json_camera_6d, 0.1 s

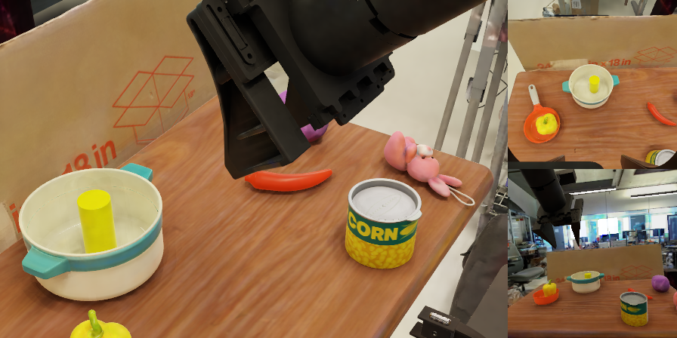R 11 -18 530, -61 28 75, 58 -48 65, 65. Camera 494, 0 -82 -58
{"arm": {"position": [0.011, -0.018, 0.530], "rotation": [-0.544, -0.829, -0.131, 0.582, -0.484, 0.653], "gripper": 0.065}}

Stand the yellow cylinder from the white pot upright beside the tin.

{"arm": {"position": [-0.021, -0.016, 0.566], "rotation": [-0.539, -0.833, -0.123, 0.587, -0.476, 0.654], "gripper": 0.065}}
